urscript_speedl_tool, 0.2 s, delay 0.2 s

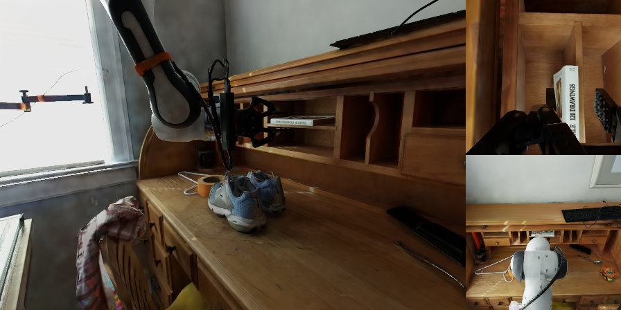R 139 40 629, 100 0 8, 0 100 0, 41. Camera 298, -1 20 98, 100 4 0

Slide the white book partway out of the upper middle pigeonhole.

speedl(in_tool([0.001, 0.001, 0.058, 0.00, 0.00, 0.00]), a=5)
rq_move(138)
